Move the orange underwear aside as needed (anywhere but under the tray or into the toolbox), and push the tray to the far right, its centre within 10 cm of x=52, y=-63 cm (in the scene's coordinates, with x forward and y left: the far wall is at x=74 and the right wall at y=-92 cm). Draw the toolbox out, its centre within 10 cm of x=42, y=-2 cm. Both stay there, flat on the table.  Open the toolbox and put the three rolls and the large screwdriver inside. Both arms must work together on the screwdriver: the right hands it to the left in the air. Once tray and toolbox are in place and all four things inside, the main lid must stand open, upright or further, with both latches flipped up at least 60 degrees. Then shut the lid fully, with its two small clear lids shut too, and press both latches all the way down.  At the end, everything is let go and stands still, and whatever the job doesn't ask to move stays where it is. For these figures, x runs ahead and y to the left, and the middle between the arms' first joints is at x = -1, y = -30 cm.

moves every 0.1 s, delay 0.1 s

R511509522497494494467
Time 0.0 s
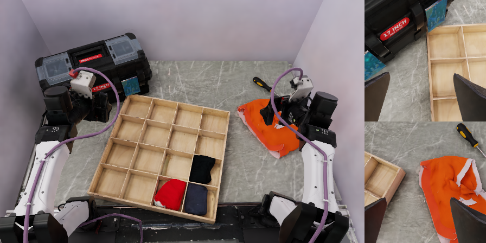C559 R584684377471543585596510527089 L433682379525542587596499473089

R521518544493489489467
R530524564491484484475
R535527571490481481500
R534526565491479479500
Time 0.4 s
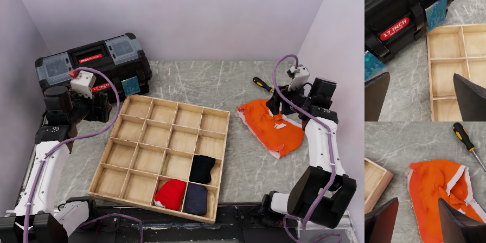C559 R589692391467554578594507535056 L433682379525542587596499473089

R534515564495477478500
R535517564494477478500
R534526561490477478500
R529534554487478478500
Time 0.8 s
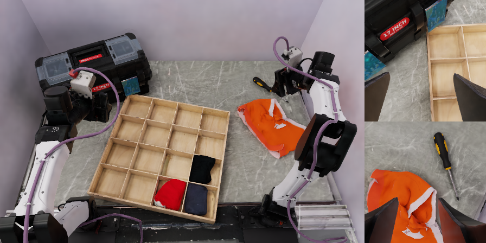C559 R600697415465565568585492552056 L433682379525542587596499473089

R523537546486478478500
R509540533488483485500
R497542524490488491500
R487546515491493496500
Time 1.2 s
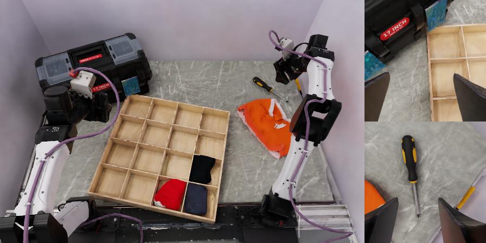C559 R609708435467576557573482566056 L433682379525542587596499473089

R484544516494497498500
R487529512497498498500
R492514509
R499500507
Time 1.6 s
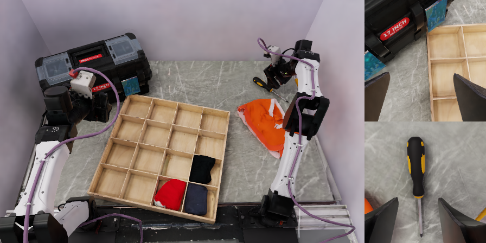C559 R604722438466581548569487571056 L433682379525542587596499473089

R502494506503501499500
R502495506503501499500
R502495505
R501496504
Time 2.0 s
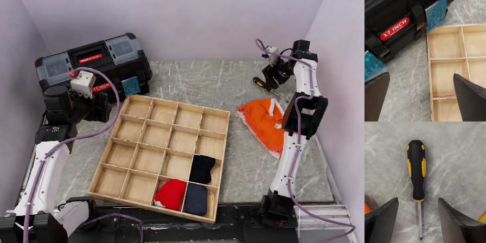C559 R604722439466580549569485571056 L433682379525542587596499473089

R501496502
R500497501
R500497500
R500497500
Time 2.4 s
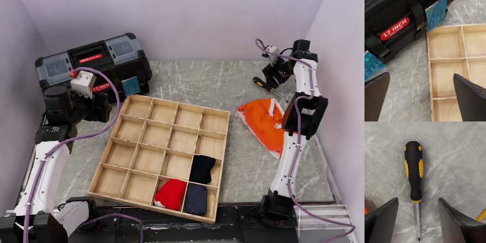C559 R604722440467580550569484571056 L433682379525542587596499473089

R500498500
R500498499
R500498499
R500498499
R500498499
R500498499
R500498499
R499498500
R505507493499499500490
R511517486498498500490
R511525484497497500493
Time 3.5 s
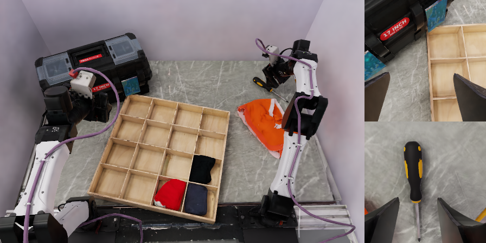C559 R604723439467580549569485571050 L433682379525542587596499473089

R512525488498497500500
R508519501502497500500
R501518511504497500500
R495520513503497500500
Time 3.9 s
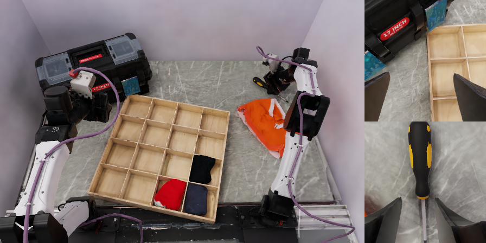C559 R607730436467582546569488571047 L433682379525542587596499473089

R492525511501497501500
R493527506499497501500
R493526503497497502500
R493522501497497502500
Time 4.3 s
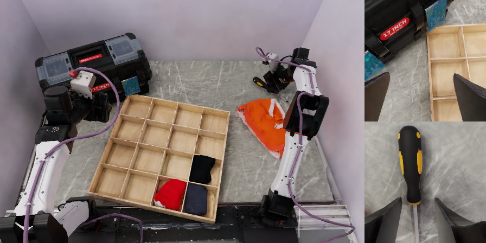C559 R607732438468581549569484571047 L433682379525542587596499473089

R494517501498498502500
R494515500498498501460
R494515500498498501460
R495514500498498501466
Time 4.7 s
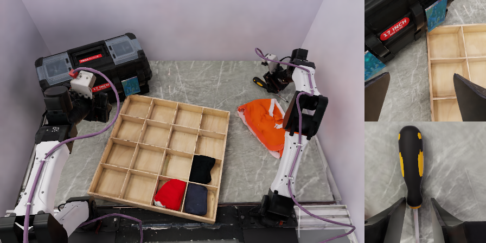C559 R607733439467581549569485571028 L433682379525542587596499473089

R496514500498498502481
R496514499498498502481
R496514496497499501480
R496514494497499501490
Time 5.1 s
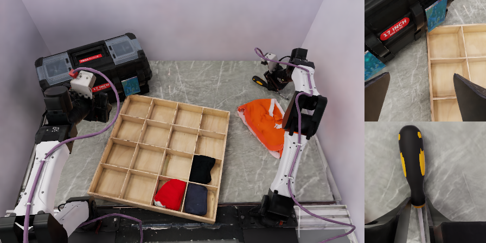C559 R606733440467580550568484571021 L433682379525542587596499473089

R497514494497499501490
R497514494497499501490
R497513493496499501490
R497500492496500501490
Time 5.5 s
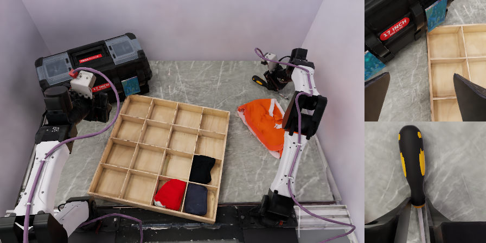C559 R606733441466579550568483572021 L433682379525542587596499473089

R497486492495500501490
R494470489496500501490
R492453486498500500490
R490434482
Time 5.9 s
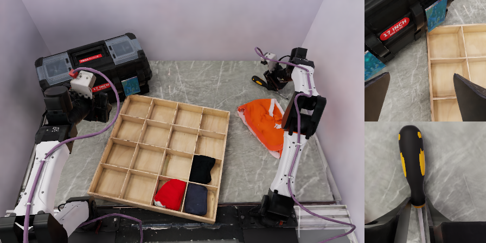C559 R605733440465581548567486573021 L433682379525542587596499473089

R489415482503501499490
R493416487506501499490
R499419496510502497490
R505428502511503497490
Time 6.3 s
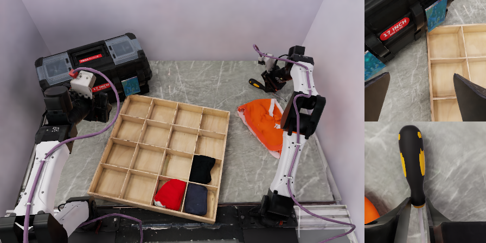C559 R601728434463583541566493575021 L433682379525542587596499473089

R506441503510503497490
R506448503509503498490
R506450503509503498490
R506450504509503498490
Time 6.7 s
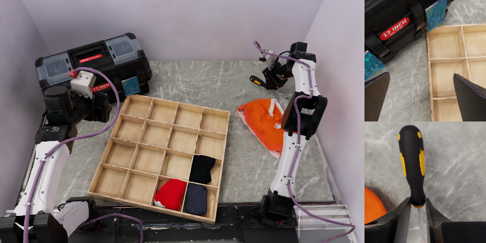C559 R601724434463583542566492575021 L433682379525542587596499473089

R505453505509503497490
R504463504508502498490
R503481501504501498490
R502499500
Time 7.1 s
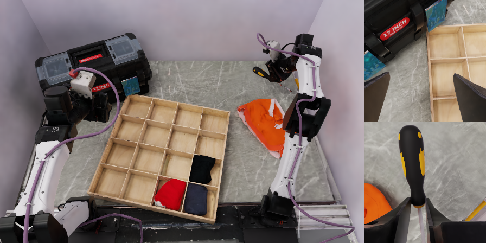C559 R601710435465580550567484573021 L433682379525542587596499473089

R502511500
R502514500
R501513500
R501513500
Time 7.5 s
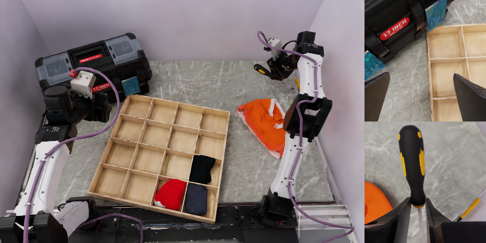C559 R601708435466579551567482572021 L433682379525542587596499473089

R500513500
R500513500
R500512500
R500508500
R500504500
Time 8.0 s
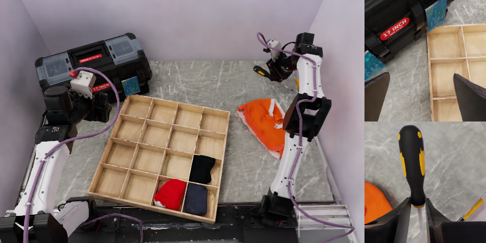C559 R601711435466580549567484572021 L433682379525542587596499473089

hold
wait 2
R508492479500510501490
R517485457498519502490
R525472438498529502490
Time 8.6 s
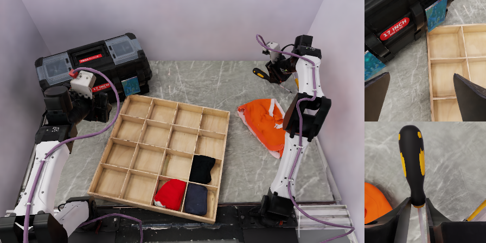C559 R601716431466582546569489572021 L433682379525542587596499473089

R535443442505534499490
R538431448510536497490
R535438446508537498490
R530457439504537500490
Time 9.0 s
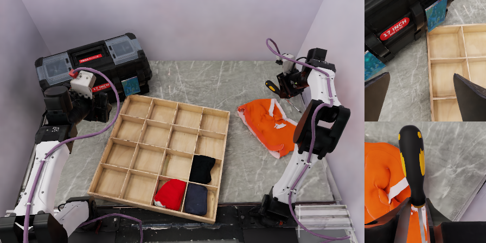C559 R609708410479584550587492549021 L433682379525542587596499473089

R527471432500537501490
R521483428500539502490
R517488427502540501490
R511497426504543501490
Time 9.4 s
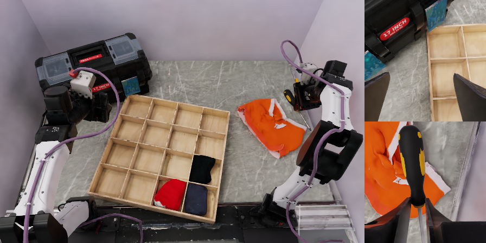C559 R616703388496585552598495517021 L433682379525542587596499473089

R508503427506544501490
R506510426507546500490
R505516424507547500490
R504521430507547499490
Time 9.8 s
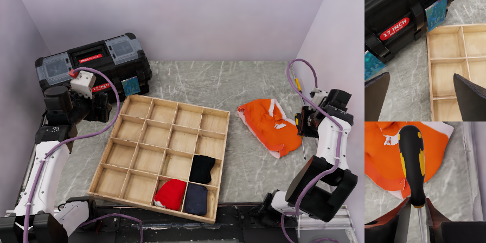C559 R615708361514586550597498477021 L433682379525542587596499473089

R505526436507546499490
R507533456506534498490
R508540472505522498490
R510541490504511497490
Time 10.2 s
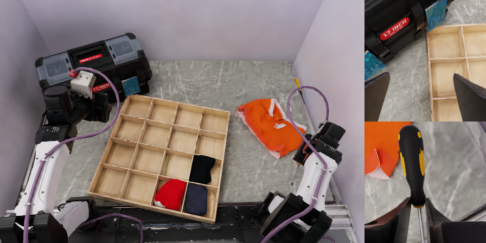C559 R613719340530585543582500442021 L433682379525542587596499473089

R511539501505506496490
R513529509506504495490
R514523511506503494490
R514510512506503494490
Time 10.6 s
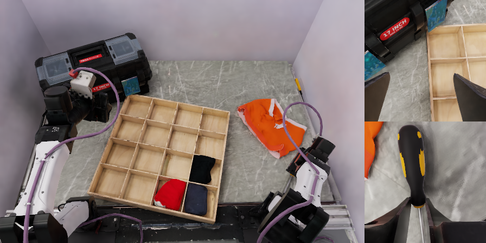C559 R613733337531586541579501438022 L433682379525542587596499473089

R510508506504503496490
R504508499500503499530
R500500500500500500530
R500500500500500500528
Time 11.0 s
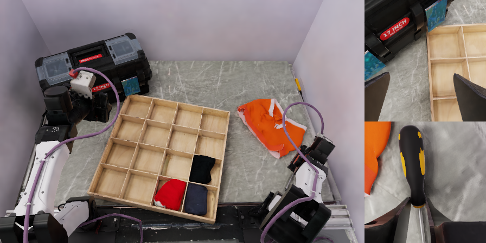C559 R616734341535582546579501438035 L433682379525542587596499473089

R501497501
R502497501
R502497501
R502474501
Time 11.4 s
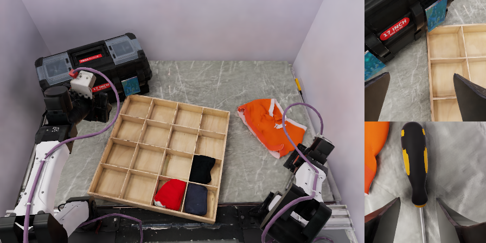C559 R616734340535582545579501438051 L433682379525542587596499473089

R501450501
R501430505
R499423509
R486447521492494504539
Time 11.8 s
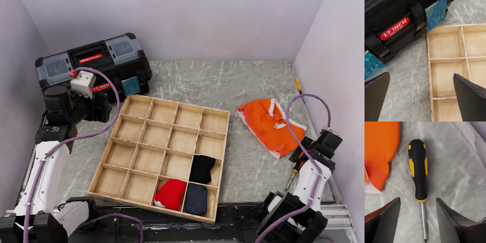C559 R618719343537579549579501438051 L433682379525542587596499473089

R476471532484489509539
R471491552477483510529
R472502563474482510500
R472503571476482508500
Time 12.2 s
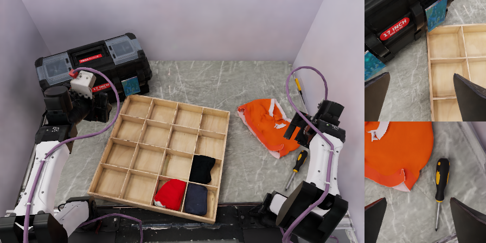C559 R611708358524586545588500452089 L433682379525542587596499473089

R473496576479481507500
R477501567481483506500
R478511554481484506500
R483529523485488504500
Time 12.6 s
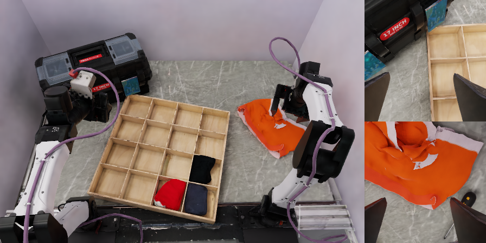C559 R604710386510595531596500471089 L433682379525542587596499473089

R488540504489492503500
R493530492493496501500
R497516496497497500500
R499507501
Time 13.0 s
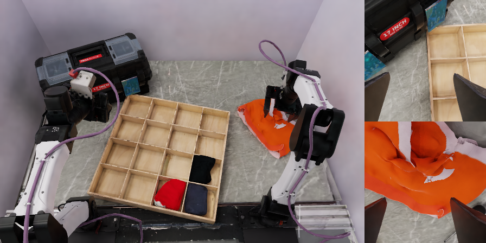C559 R601719389505598520597500477089 L433682379525542587596499473089

R498503501
R498503499
R498504498
R498504498
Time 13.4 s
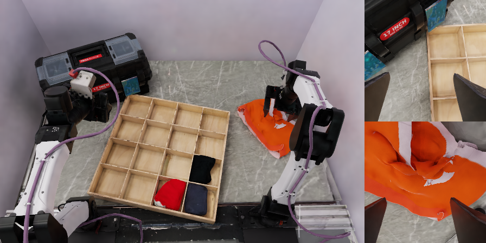C559 R601720390505597522597500477089 L433682379525542587596499473089

R498503498
R498503498
R499502498
R500501498
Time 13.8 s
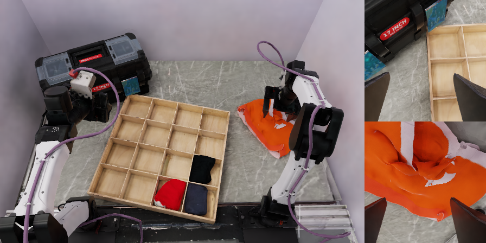C559 R600720390505598521598499479089 L433682379525542587596499473089

hold
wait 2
R500513498
R499527497
R499537497
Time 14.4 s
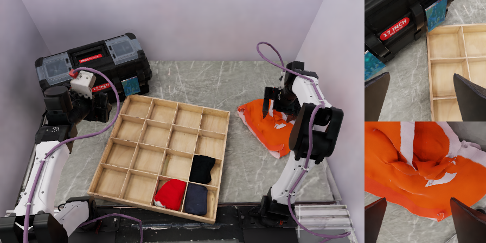C559 R600722389505598520598499479089 L433682379525542587596499473089

R500539502
R501531509504501499500
R502523512506501499500
R502511513506501499460
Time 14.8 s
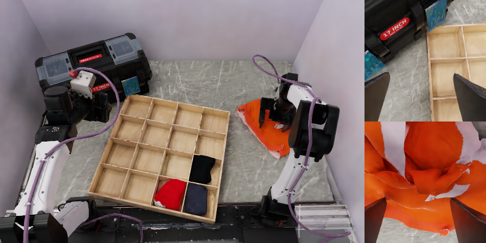C559 R599734385504599515598499479089 L433682379525542587596499473089

R502504512506501499460
R502503512505501499460
R500503509504501500460
R500501509504501500460
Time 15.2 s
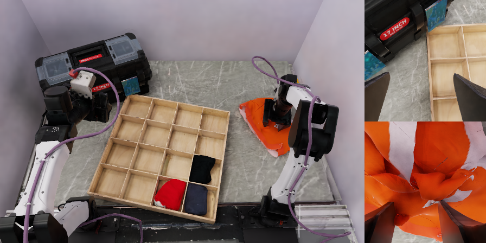C559 R600735386505598517598499480055 L433682379525542587596499473089

R500499509504501500460
R500496508504501500490
R500494508503501500490
R500492508503501500490
R500490508503501500490
R500488508503501500490
R500486508503501500490
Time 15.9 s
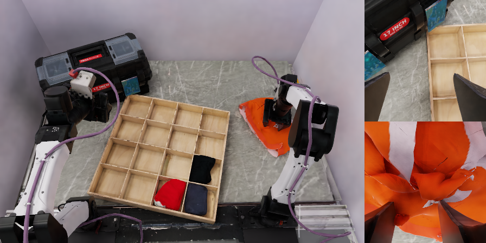C559 R600735387505598517598499480055 L433682379525542587596499473089

R500475508503501500490
R500464508503501500490
R500448507503501500490
R500437505503501500490
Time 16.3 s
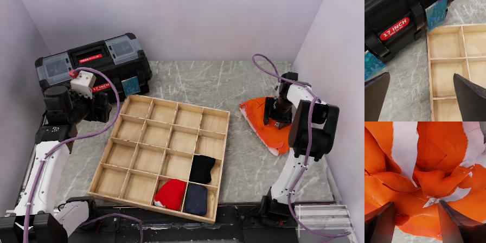C559 R600732388505598518598499480055 L433682379525542587596499473089

R499426501
R498418497
R498413494
R497412491
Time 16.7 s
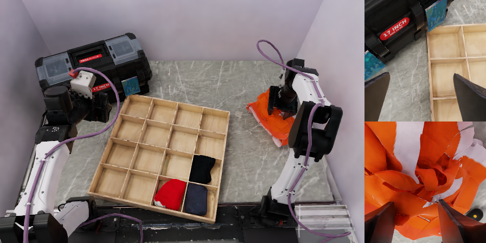C559 R601717391505598519598499480054 L433682379525542587596499473089

R496414488
R495417485
R495443482497501502490
R495473481494501502490
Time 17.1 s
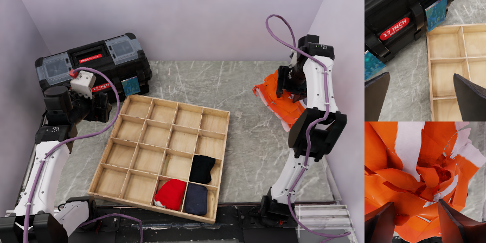C559 R602692394507596527598498480054 L433682379525542587596499473089

R494496479491501503490
R496500485493501502490
R497497491496501501490
R498494494
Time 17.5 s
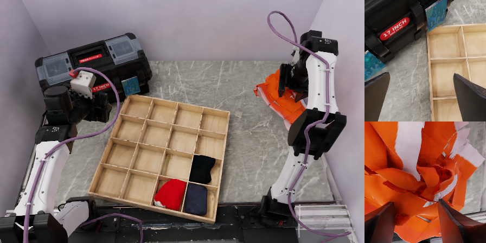C559 R601689390506598521598499480054 L433682379525542587596499473089

R498493496
R499493498
R499496500
R499498500
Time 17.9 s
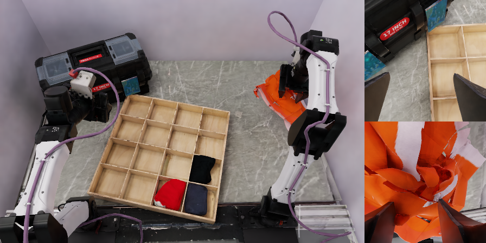C559 R600688389505598519598499480054 L433682379525542587596499473089

hold
R500498501
hold
hold
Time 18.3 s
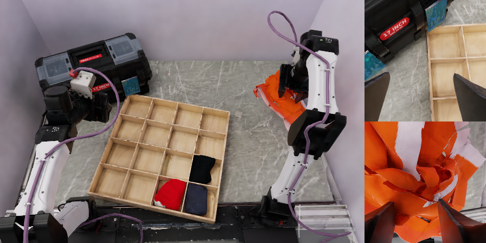C559 R600688389505598519598499479054 L433682379525542587596499473089

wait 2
R472497500504498503490
R443494500507497505490
R417492499509495507490
R405486500512495509490
R408484502514497509490
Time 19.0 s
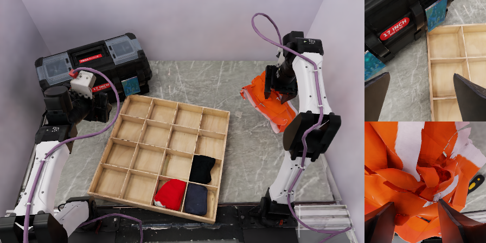C559 R583688388500598521599503485054 L433682379525542587596499473089

R413487503514499510490
R414491503513500510490
R413492504513500510490
R413490505513500510490
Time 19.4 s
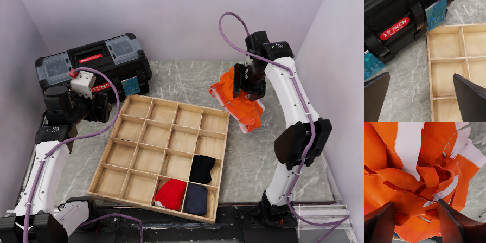C559 R554685387490595530599512494054 L433682379525542587596499473089

R413488506513500510490
R414488508513500510490
R414487512514501510490
R412491516514501509490
